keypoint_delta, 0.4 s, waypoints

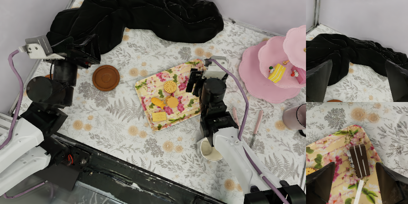R 177 681 237, 6 48 88, 100 0 -8, 67. L -205 507 293, 11 -10 99, 91 -39 -14, 86. Camera 765, 0 98 21, 100 0 0

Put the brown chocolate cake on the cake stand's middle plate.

R511542515480519483490518496 L500500500
